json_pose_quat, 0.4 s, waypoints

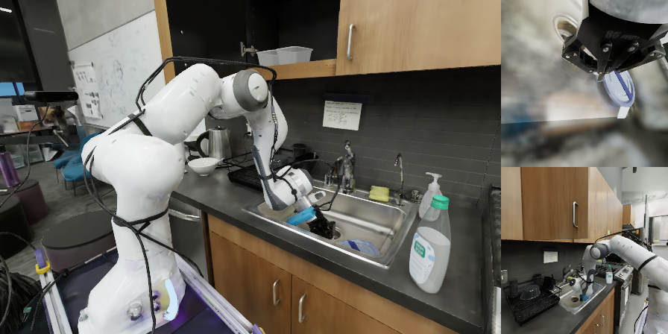R 606 -155 15, 8 -64 -76, 3 -76 65, 0. Camera -157 -500 597, 67 68 -31, 70 -71 -4
{"arm": {"position": [0.606, -0.155, 0.015], "rotation": [0.343, 0.938, 0.028, 0.030], "gripper": 0.000}}

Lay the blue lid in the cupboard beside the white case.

{"arm": {"position": [0.619, -0.178, 0.014], "rotation": [0.372, 0.927, 0.028, 0.023]}}
